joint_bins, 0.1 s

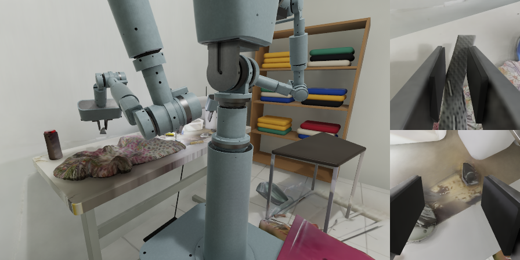R joints 87 -70 -112 -119 -12 88 52, 332 -358 100, 50 -29 -81, -46 -89 3, 52. L joints -80 -103 113 -110 13 58 5, 555 206 123, 69 -26 -68, -35 -94 0, 19. Camera -337 578 343, 63 -73 -26, -75 -66 0

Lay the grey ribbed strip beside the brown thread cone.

125 129 124 139 113 114 144 151 119 128 125 146 139 118 104 0
